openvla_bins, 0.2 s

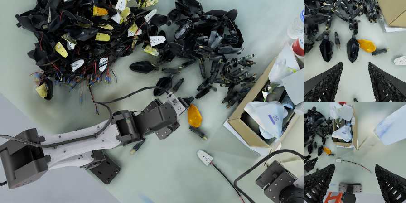R 312 184 722, 28 -15 95, 77 62 -13, 94. L 57 42 994, 49 -16 85, 61 76 -21, 60. Camera 1052, 0 -24 -97

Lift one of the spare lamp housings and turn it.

128 128 128 128 128 128 255 131 125 128 131 132 130 163
